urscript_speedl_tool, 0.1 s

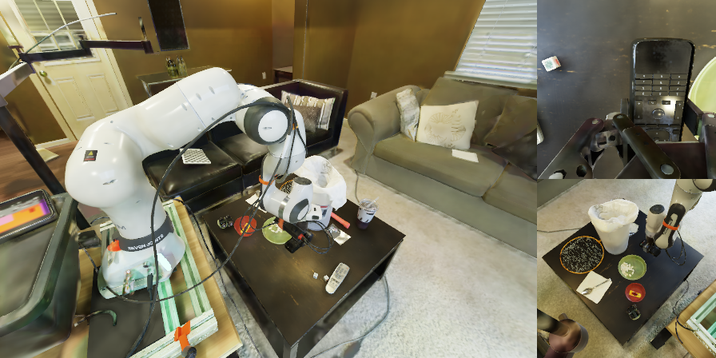R 117 819 632, 1 100 -3, -65 3 76, 54. Camera 907, -2 59 81, 100 3 0

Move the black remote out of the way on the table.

speedl(in_tool([-0.014, -0.050, 0.142, 0.00, 0.00, 0.00]), a=5)
rq_move(215)
